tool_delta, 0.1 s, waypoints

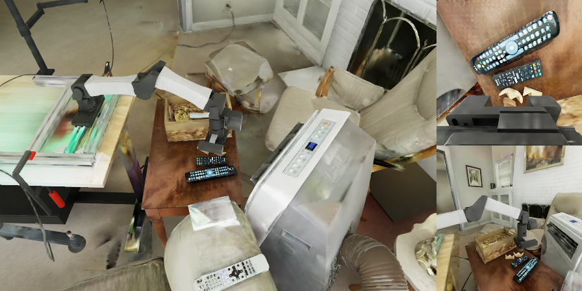R 6 872 815, 0 100 1, -97 0 26, 21. Camera 943, 0 74 67, 100 0 0

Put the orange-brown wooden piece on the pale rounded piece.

R503504522499500500496
